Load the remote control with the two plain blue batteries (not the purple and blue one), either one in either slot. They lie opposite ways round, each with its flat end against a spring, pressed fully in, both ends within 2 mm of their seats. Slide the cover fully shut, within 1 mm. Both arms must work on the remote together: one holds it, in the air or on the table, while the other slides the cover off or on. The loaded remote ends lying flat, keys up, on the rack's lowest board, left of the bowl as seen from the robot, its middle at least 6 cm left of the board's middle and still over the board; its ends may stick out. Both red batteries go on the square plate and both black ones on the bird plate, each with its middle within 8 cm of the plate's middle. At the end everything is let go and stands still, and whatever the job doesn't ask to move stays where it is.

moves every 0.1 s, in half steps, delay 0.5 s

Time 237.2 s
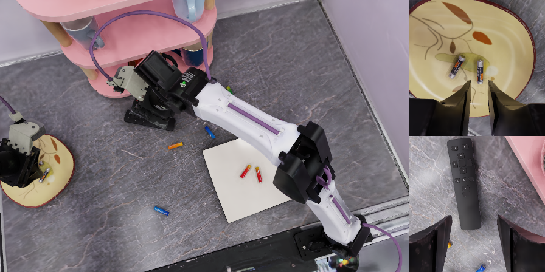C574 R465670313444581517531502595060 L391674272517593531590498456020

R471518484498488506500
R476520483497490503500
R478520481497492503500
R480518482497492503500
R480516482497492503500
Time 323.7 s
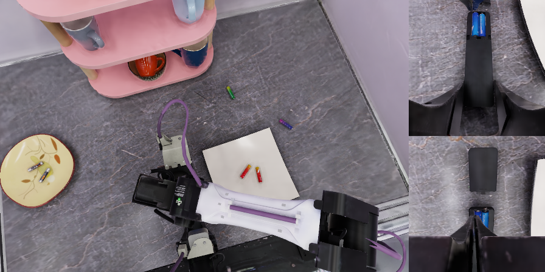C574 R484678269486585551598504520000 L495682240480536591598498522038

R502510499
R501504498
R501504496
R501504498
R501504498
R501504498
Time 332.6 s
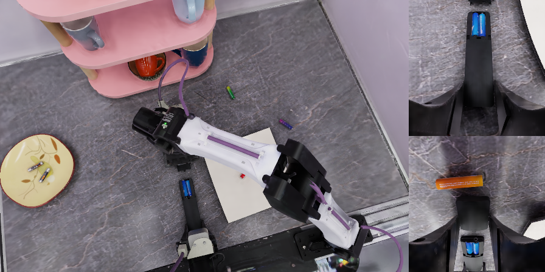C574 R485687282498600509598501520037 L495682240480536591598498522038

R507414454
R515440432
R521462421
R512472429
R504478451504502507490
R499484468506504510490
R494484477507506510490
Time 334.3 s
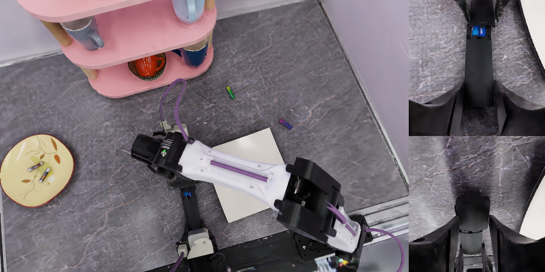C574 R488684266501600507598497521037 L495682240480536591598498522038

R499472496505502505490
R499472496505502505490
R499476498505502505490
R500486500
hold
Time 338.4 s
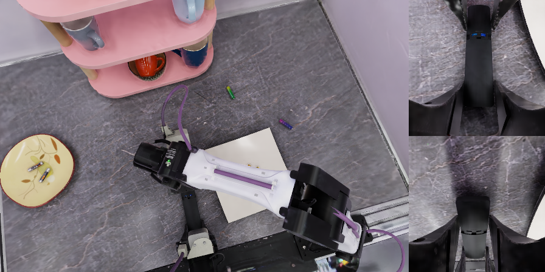C574 R488685264498599510598500520042 L495682240480536591598498522038

R494490521
R492490537
R488488551
R493492546
R499494546
R500492537
R498492535
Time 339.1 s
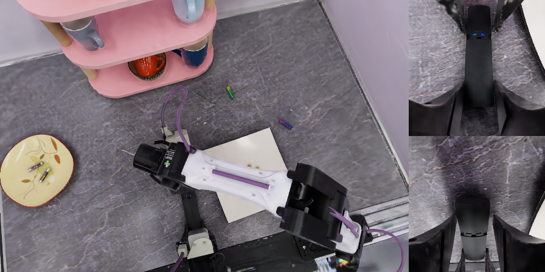C574 R487686264499599510598499520048 L495682240480536591598498522038

R497492532499498502500
R499494531
R499494531
R498492530
R497492526
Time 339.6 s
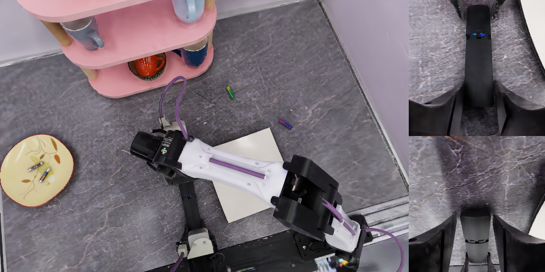C574 R485685271498599510598500519048 L495682240480536591598498522038

R500494521
R502494515
R502494513
R501494513
R501494513
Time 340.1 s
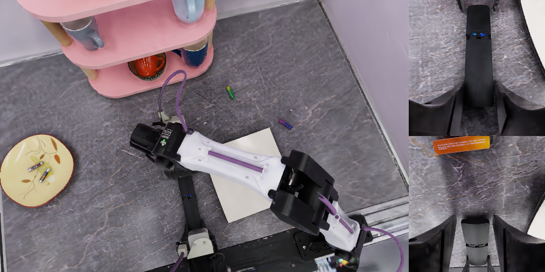C574 R484685274498599511598500518048 L495682240480536591598498522038

R501496511
R500498506
hold
R497498497
R497498495
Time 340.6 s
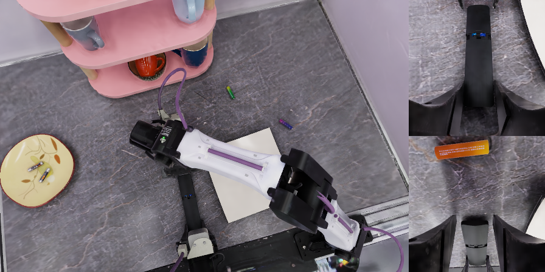C574 R485685275498599510598500519048 L495682240480536591598498522038

R497500495
R497500495
hold
hold
R499500498498500499465
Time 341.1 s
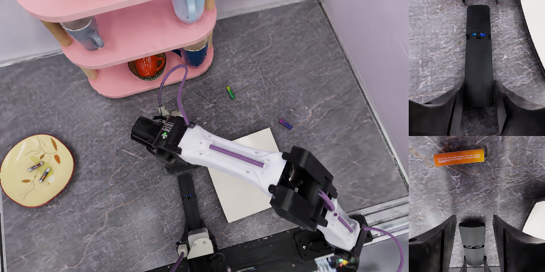C574 R485684277498599511598500519048 L495682240480536591598498522038

R501500498498500499465
R501500498500500500474
hold
hold
hold
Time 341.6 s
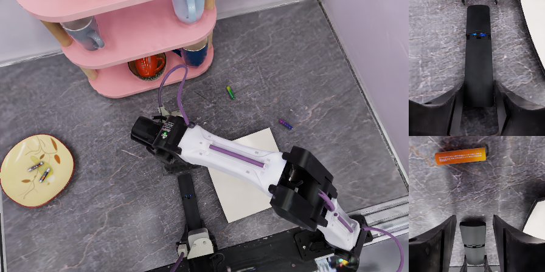C574 R485684276498599510598500519039 L495682240480536591598498522038

hold
R503500490
R502500484
R503502482
R503500482
R499494483
R499492483
R499488483
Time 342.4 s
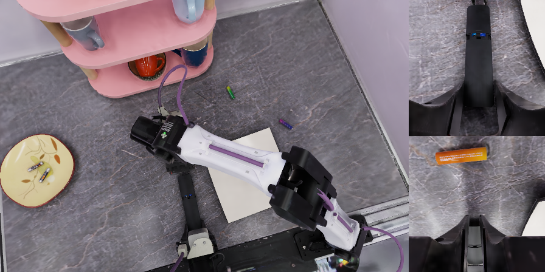C574 R485685276499600509598500519013 L495682240480536591598498522038

R502486480
R503484476
R503484476
R500484477
R499484481
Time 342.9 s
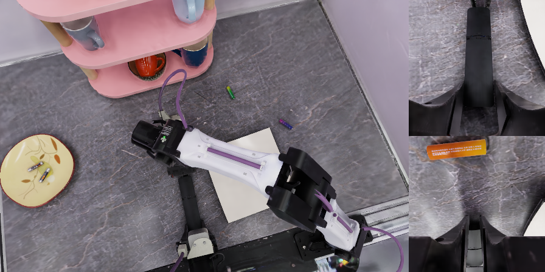C574 R486687274499600509598499520013 L495682240480536591598498522038

R502484486
R502484486
R502484486
R502484486
R501486488
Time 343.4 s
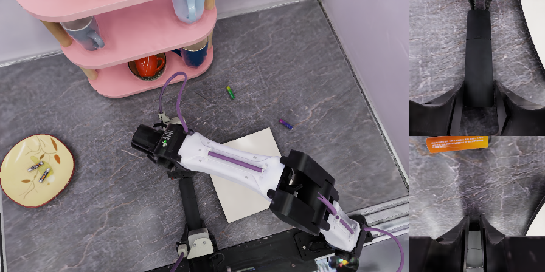C574 R486686273499599510598499520013 L495682240480536591598498522038

R501492490
R503500490
R504506493
R504506493
R504506493
R504506493
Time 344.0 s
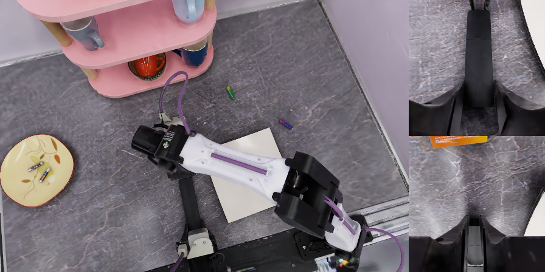C574 R485684273497599512598501519013 L495682240480536591598498522038

R504506495
R504506495
R504506495
R504504495
R504504495
R502500507497498497540
R500496521497498497540
R501492511497498497531
R494490513
R491494493507500504500 L501500502
R494498476509500507500
R495498480510500507500
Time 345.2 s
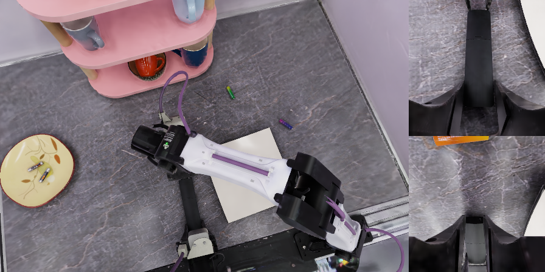C574 R486684271498600509598501519050 L495682240480536591598498522038

R490492485511504512500
R484484499513506514500
R485486502512508516500
R482488505512508516500
R481490509513508514500
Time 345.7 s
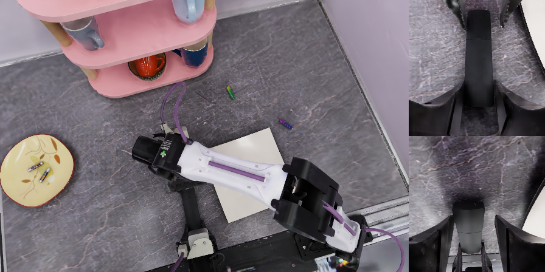C574 R490686261504600502597495523053 L495682240480536591598498522038

R479490515513506514500
R479494521511506513500
R479494523511506513500
R479496521511506512500
R478498519511506512500
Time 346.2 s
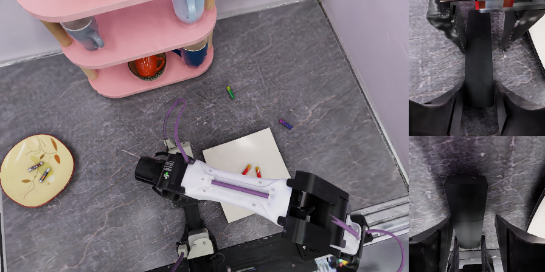C574 R492686253504600502597496523053 L495682240480536591598498522038

R480500519511506512500
R478498525511506512500
R479498531511506512500
R478498533511504512500
R478498533511504512500
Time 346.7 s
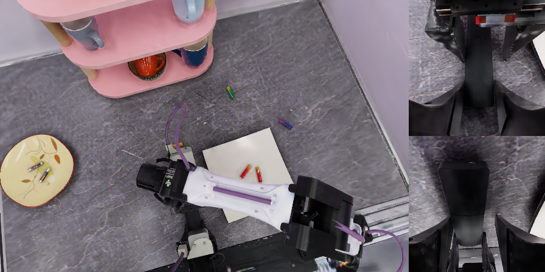C574 R493687251504600501597496522054 L495682240480536591598498522038

R478498535512504510500
R478498533512504510500
R481498530512504510500
R484498527510502507500
R487498523509502505500
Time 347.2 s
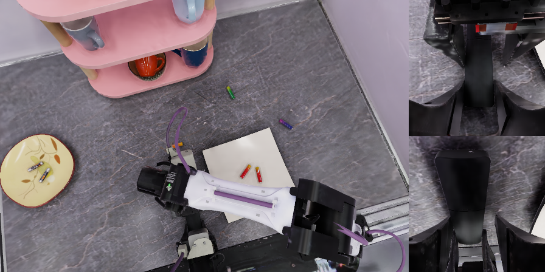C574 R493687249503600501598497522054 L495682240480536591598498522038

R495498517506502502500
R499498512
R499498510
R498498506
R499498504
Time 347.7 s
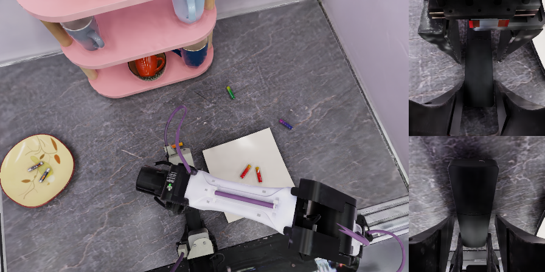C574 R490687252499600504598500521054 L495682240480536591598498522038

hold
hold
hold
hold
R499500496
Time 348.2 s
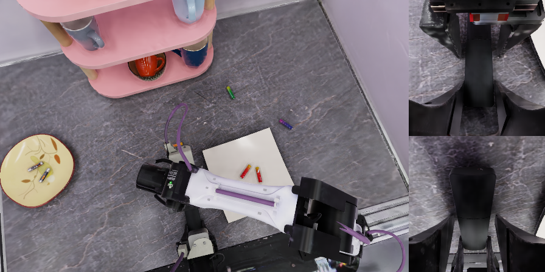C574 R490687253499600506598500520054 L495682240480536591598498522038

R500500494
R500500492
R500500492
R500500492
R500500492496500499460
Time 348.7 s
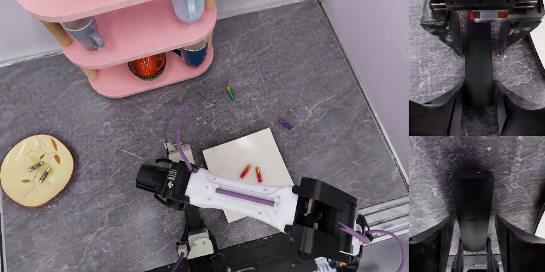C574 R490686254499600508598500520054 L495682240480536591598498522038

R502500492496500499460
R502502492496500499460
R500502494496500499463
R500502494496500499463
R500502494498500499463
R499502496 L503500503501500498518
R499502496 L501500502501500498518
